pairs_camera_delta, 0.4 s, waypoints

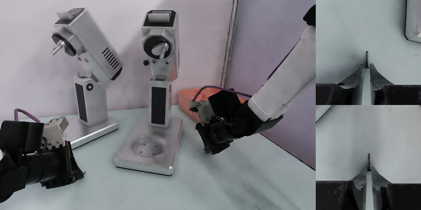R 165 143 654, -21 32 92, 86 -39 33, 7. L -215 183 534, 21 15 97, 96 -23 -17, 7. Camera 399, 2 -92 -38

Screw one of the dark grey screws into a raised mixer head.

R: position x=-1 y=+0 z=+0 rotation rx=+0.0 ry=+0.4 rz=+0.2 grip=+16 | L: position x=+0 y=+1 z=+0 rotation rx=-0.6 ry=-0.1 rz=+0.2 grip=+15
